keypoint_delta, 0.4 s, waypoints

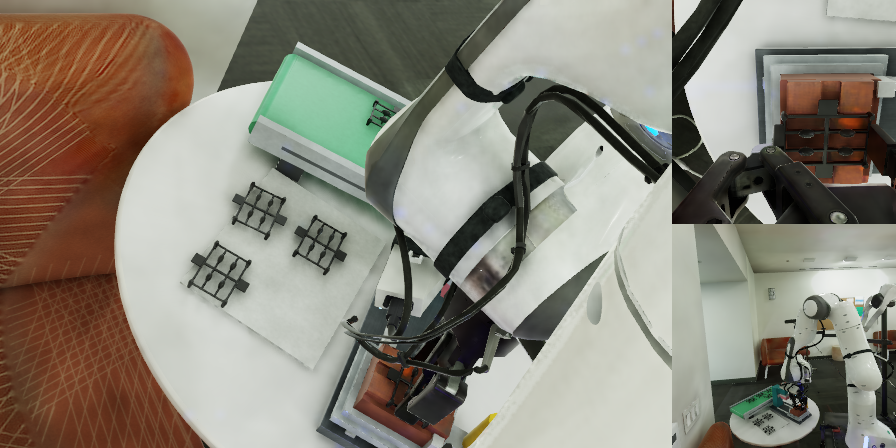R 358 635 433, -1 100 0, 34 1 94, 62. Camera 702, 30 69 66, 92 -40 0

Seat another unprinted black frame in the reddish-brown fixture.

R501503502515501539488500463
